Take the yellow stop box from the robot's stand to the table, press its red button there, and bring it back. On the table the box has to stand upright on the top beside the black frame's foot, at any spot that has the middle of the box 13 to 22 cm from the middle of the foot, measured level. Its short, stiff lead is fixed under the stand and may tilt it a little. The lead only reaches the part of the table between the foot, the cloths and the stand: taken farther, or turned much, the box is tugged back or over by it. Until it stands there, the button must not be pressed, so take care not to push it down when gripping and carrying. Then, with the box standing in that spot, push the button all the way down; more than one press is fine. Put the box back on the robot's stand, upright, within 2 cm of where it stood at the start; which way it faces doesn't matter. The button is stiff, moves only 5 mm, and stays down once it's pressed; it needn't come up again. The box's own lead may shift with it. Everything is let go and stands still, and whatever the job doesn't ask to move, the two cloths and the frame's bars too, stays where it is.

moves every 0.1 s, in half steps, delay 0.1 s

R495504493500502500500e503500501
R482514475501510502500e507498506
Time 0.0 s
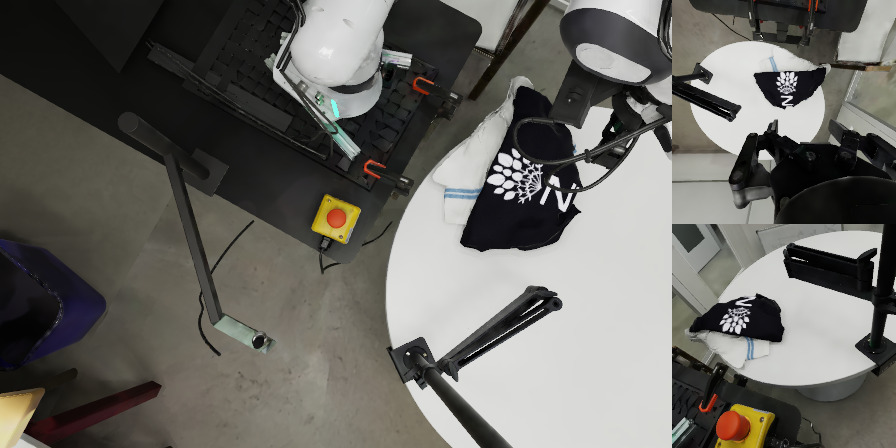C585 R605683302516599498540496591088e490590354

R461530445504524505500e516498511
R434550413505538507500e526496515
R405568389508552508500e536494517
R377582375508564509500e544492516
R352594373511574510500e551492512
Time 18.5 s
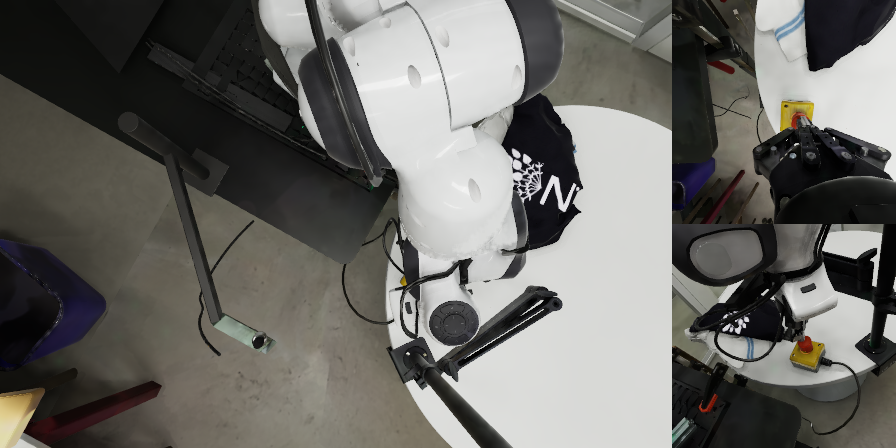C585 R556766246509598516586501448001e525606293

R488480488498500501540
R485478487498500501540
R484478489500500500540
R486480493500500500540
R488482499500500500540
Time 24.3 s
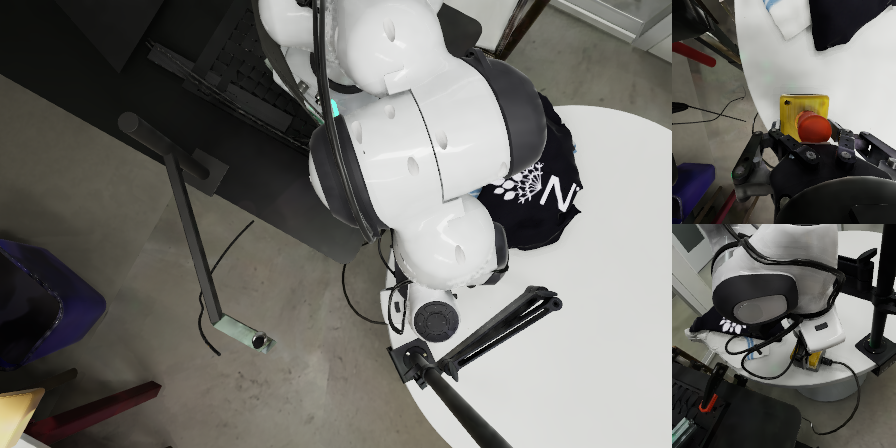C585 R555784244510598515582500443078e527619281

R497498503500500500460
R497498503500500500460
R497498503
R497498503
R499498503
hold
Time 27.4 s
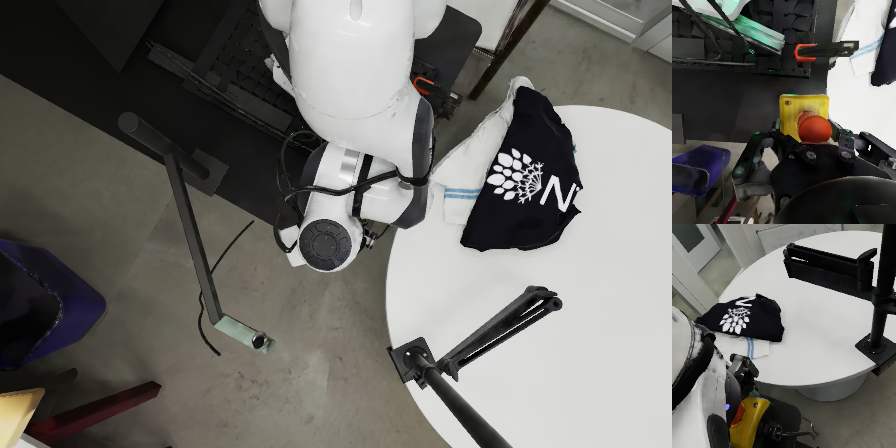C585 R510750275508598518590500457078e510588325

R475516489496492502490
R480520485496492502490
R483524481498492501490
R485526480498492501490
R485526480498492501490
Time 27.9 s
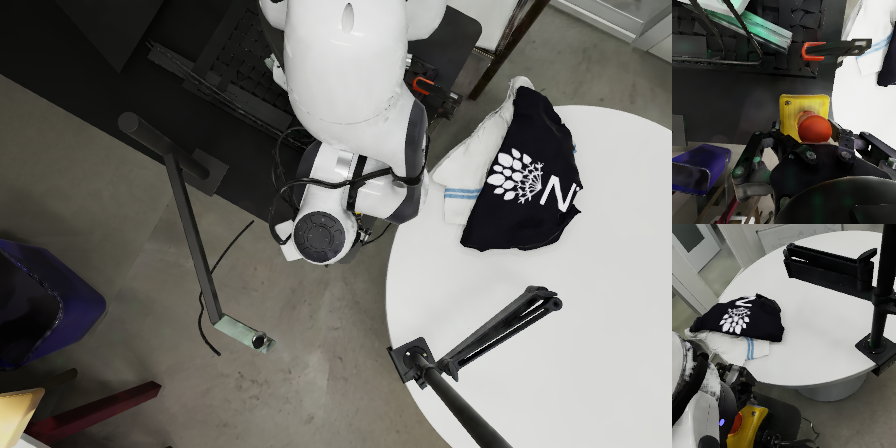C585 R508752276508598517591500458078e510589323

R487522480498494501490
R487516480
R488512477
R490508476499494498490
R489506474499494498490
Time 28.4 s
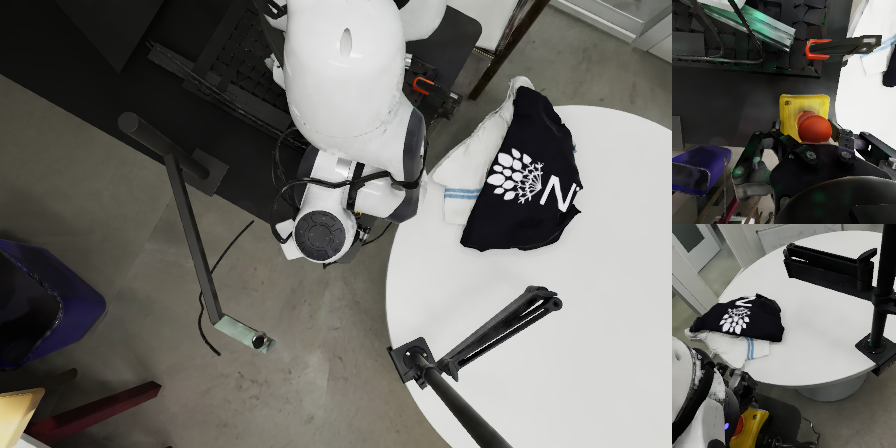C585 R508754277507598517591501458078e509590320

R489506474
R490506478
R493506484
R499506492
R501504497
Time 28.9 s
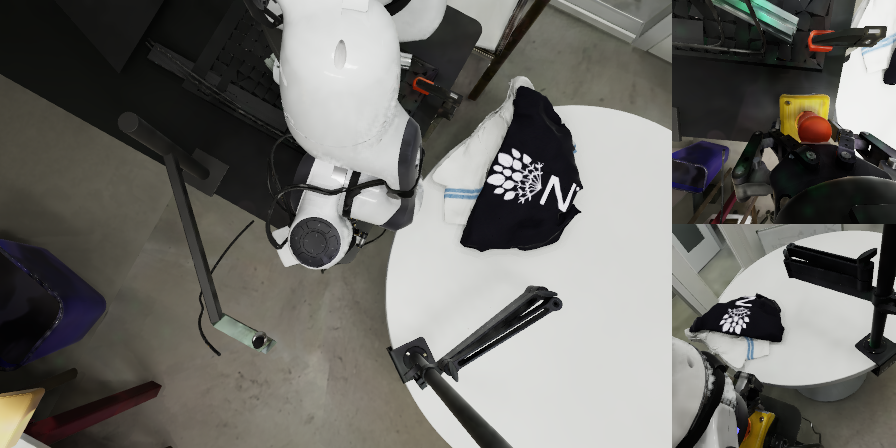C585 R506755274507598516592500460078e509591318

hold
R502502504
R502502504
R502502504
R502502504
R502502504
R502502504
R502502504
R502502504
R502502504500500500514
R502502504500500500511
R502502504500500500511
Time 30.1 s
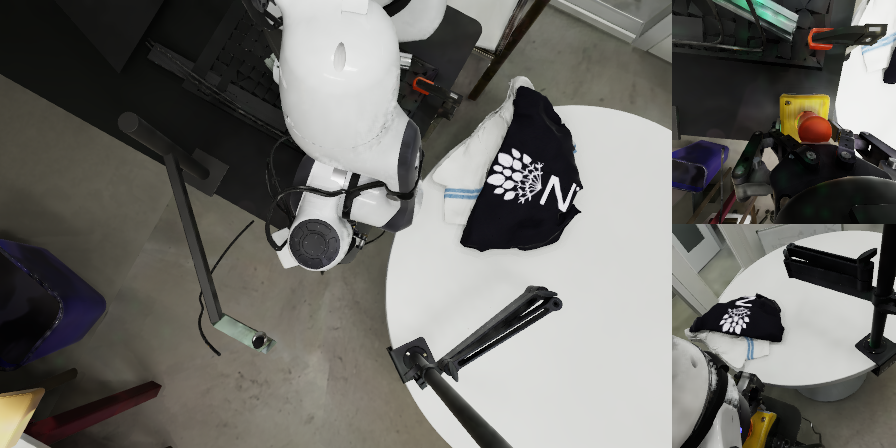C585 R506755274507598516592500461080e509591317

R501502502500500500506
hold
hold
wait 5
R502460499
R502424499
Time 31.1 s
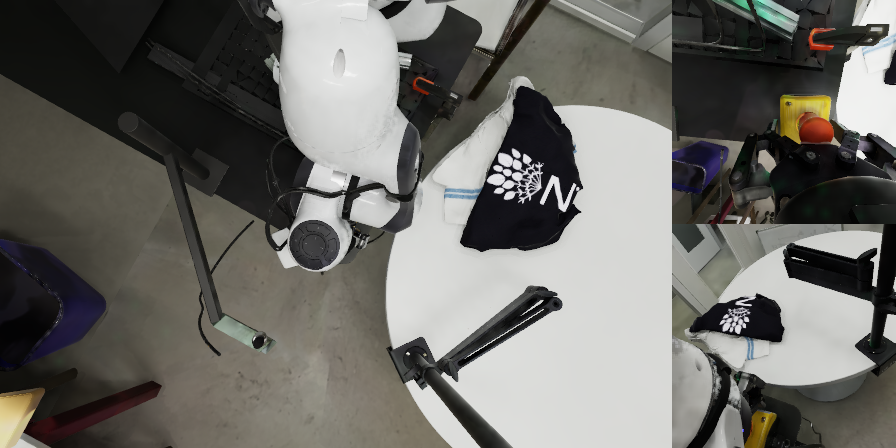C585 R506756274507598517592500461088e509591318

R501388502
R501360506
R498360510
R494370516
R489412520501504506500
